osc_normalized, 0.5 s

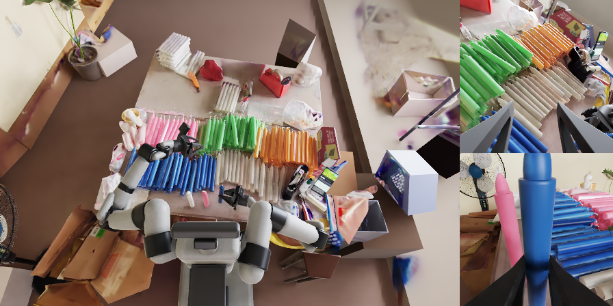R 296 -34 121, 28 96 -6, 96 -28 -5, 22. L 473 72 301, 35 -83 -43, -80 -50 32, 46. Camera -158 -49 1376, 48 -2 -88, 0 -100 2

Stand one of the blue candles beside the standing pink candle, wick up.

[-0.073, 0.012, -0.111, -0.090, -0.057, -0.023, 0.73, 0.022, 0.012, 0.017, -0.004, 0.119, -0.020, -0.05]
